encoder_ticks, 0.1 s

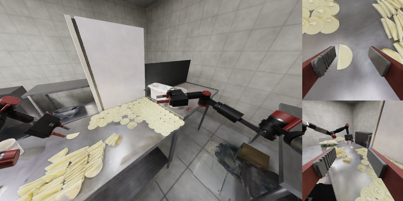R joints -15 67 26 -58 145 62 -76, 568 -46 322, -1 99 -12, 100 1 0, 56. L joints -137 -45 87 -53 -65 109 88, 513 622 79, 21 -54 -82, -95 -32 -3, 59. Torso joints 650. Base. Camera 100 2 583, 87 0 -50, 0 -100 0
1875,2816,2340,1391,3697,2755,1178,56,493,1533,3040,1440,1304,3287,3047,59,650,0,0,2048

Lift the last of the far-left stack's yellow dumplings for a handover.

1875,2816,2340,1391,3698,2755,1178,57,493,1533,3040,1440,1304,3287,3047,58,650,-5,8,2039
